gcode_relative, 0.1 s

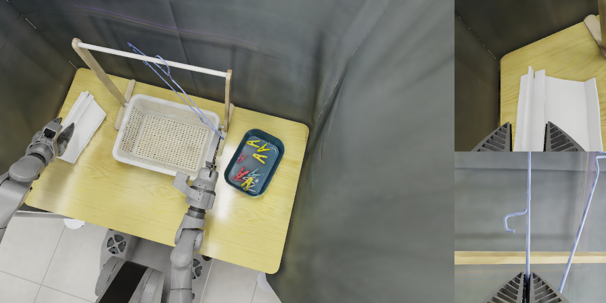R 560 -184 261, 99 2 13, -13 2 99, 3. L 473 382 122, 66 26 -70, -7 -91 -41, 34. Camera 299 -293 1247, 21 6 -97, 29 -96 0

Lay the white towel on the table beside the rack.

T1 G91 G1 X0.3 Y0.8 Z-3.9 A0.0 B0.0 C0.0 S0.0
T2 G91 G1 X-8.4 Y-5.1 Z10.9 A-0.6 B-1.5 C-0.4 S35.2
